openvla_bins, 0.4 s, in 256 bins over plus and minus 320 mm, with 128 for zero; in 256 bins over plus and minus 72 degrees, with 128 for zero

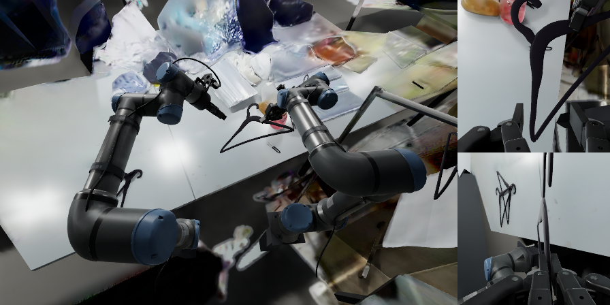R 166 -157 968, -78 51 37, 56 29 78, 5. L -35 -168 885, 55 29 78, 56 56 -61, 48. Camera 1086, -1 -52 -85

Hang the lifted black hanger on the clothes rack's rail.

128 128 128 128 128 128 0 124 127 123 128 128 128 140
